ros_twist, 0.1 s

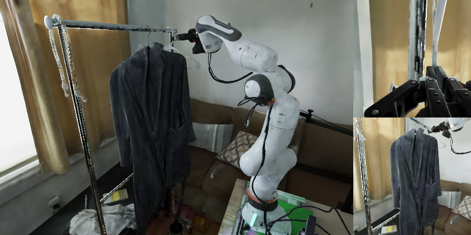R 625 -296 1138, 99 -8 -14, 8 100 0, 6. Camera 15 817 1145, 44 -82 -38, -88 -47 0

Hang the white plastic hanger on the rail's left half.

twist: {linear: {x: -0.007, y: -0.003, z: 0.096}, angular: {x: 0.00, y: 0.00, z: 0.00}}
gripper: {position: 0.000}
